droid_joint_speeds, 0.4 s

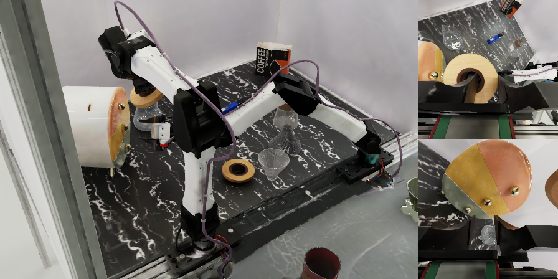R joints 60 146 104 41 8 -60, 394 275 136, 61 79 0, 40 -30 87, 47. L joints 7 89 95 -59 50 17, 350 224 302, 48 -71 -52, -59 -70 41, 44. Camera -616 690 938, 66 -43 -62, -54 -84 0

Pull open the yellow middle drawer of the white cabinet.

[-0.03, 0.14, 0.39, -0.26, -0.11, 0.00, 0.47, 0.00, 0.00, 0.00, 0.00, 0.00, 0.00, 1.00]
